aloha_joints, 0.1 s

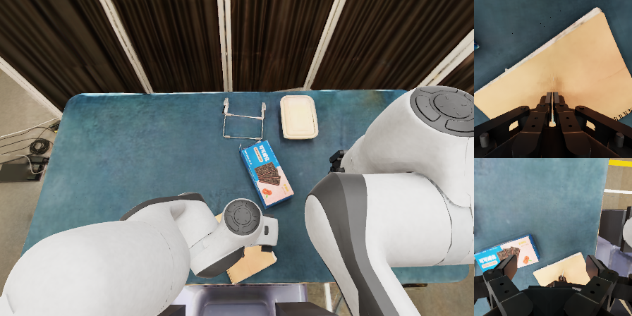R joints 0 -40 1 -153 0 113 44, 332 -249 313, 0 -2 -100, -100 -3 0, 85. L joints -28 13 -16 -153 13 164 -3, 288 -48 36, 0 0 -100, -99 13 0, 2. Camera 197 -42 844, 40 0 -92, -2 -100 -1
[-0.486, 0.219, -0.275, -2.664, 0.222, 2.868, -0.054, 0.03, -0.005, -0.698, 0.019, -2.675, -0.007, 1.971, 0.767, 1.00]

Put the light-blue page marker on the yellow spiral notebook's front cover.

[-0.487, 0.219, -0.275, -2.664, 0.223, 2.868, -0.055, 0.29, -0.005, -0.698, 0.019, -2.675, -0.007, 1.971, 0.767, 1.00]
